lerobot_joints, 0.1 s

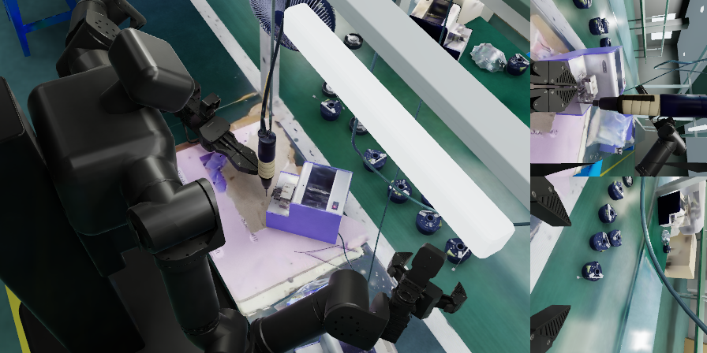R joints 2 -24 -34 -120 9 57 68, 489 -440 159, 75 32 -57, 40 -92 0, 108. L joints -47 70 -103 -115 39 -29 -2, 289 25 106, 35 -92 -19, -94 -35 0, 3. Camera -82 -717 1238, 28 51 -82, 88 -48 0
{"right_j1.pos": 1.6, "right_j2.pos": -23.9, "right_j3.pos": -33.9, "right_j4.pos": -120.0, "right_j5.pos": 9.4, "right_j6.pos": 56.8, "right_j7.pos": 68.4, "right_grip.pos": 100, "left_j1.pos": -46.8, "left_j2.pos": 69.9, "left_j3.pos": -103.4, "left_j4.pos": -115.1, "left_j5.pos": 39.3, "left_j6.pos": -29.3, "left_j7.pos": -2.2, "left_grip.pos": 3}

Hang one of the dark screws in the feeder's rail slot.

{"right_j1.pos": 1.6, "right_j2.pos": -23.9, "right_j3.pos": -33.9, "right_j4.pos": -120.0, "right_j5.pos": 9.4, "right_j6.pos": 56.8, "right_j7.pos": 68.4, "right_grip.pos": 100, "left_j1.pos": -47.1, "left_j2.pos": 68.7, "left_j3.pos": -103.0, "left_j4.pos": -115.5, "left_j5.pos": 39.5, "left_j6.pos": -28.0, "left_j7.pos": -1.4, "left_grip.pos": 0}
